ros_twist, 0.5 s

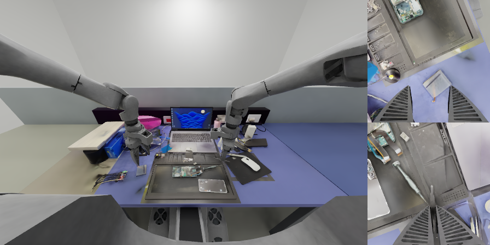R 205 -215 53, -1 0 -100, 95 -32 -1, 8. L 176 266 91, 0 0 -100, -91 42 0, 74. Base. Camera -237 26 573, 86 0 -51, 0 -100 0

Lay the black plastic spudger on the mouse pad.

right_twist: {linear: {x: -0.025, y: -0.095, z: -0.005}, angular: {x: -0.01, y: -0.04, z: -0.73}}
right_gripper: {position: 0.007}
left_twist: {linear: {x: 0.000, y: 0.000, z: 0.000}, angular: {x: 0.00, y: 0.00, z: 0.00}}
left_gripper: {position: 0.075}
cmd_vel: {linear: {x: 0.000, y: 0.000}, angular: {z: 0.000}}
